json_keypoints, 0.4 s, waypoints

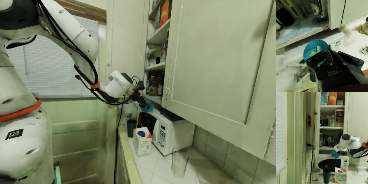R 563 -32 323, 66 -39 -64, -67 -70 -26, 5. Camera 54 -409 515, 71 69 -13, 70 -71 7
{"arm": {"points": [483.6, 14.6, 400.4, 571.1, -23.3, 326.4, 554.1, -41.0, 319.8]}}

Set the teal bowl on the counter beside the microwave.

{"arm": {"points": [384.9, -17.7, 371.0, 451.5, -83.9, 295.6, 434.2, -92.5, 290.5]}}
